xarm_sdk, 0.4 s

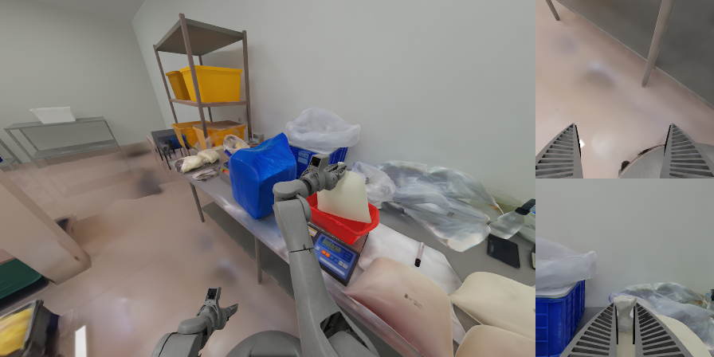R 621 -278 342, 64 -77 -2, -77 -64 4, 22. L 343 232 -229, 51 1 -86, 0 -100 -1, 119. Base. Camera 53 25 622, 86 1 -51, 1 -100 0
right.set_servo_cartesian([620.8, -278.3, 341.6, 119.0, -87.5, 11.0])
right.set_gripper_position(155)
left.set_servo_cartesian([343.4, 232.1, -228.5, -179.4, -30.4, -0.4])
left.set_gripper_position(843)
base.move(0.0, 0.0, 0.0)

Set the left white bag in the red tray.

right.set_servo_cartesian([618.6, -279.0, 327.1, 116.4, -88.3, 13.3])
right.set_gripper_position(0)
left.set_servo_cartesian([343.3, 232.1, -228.2, -179.4, -30.5, -0.4])
base.move(0.0, -0.1, 0.0)
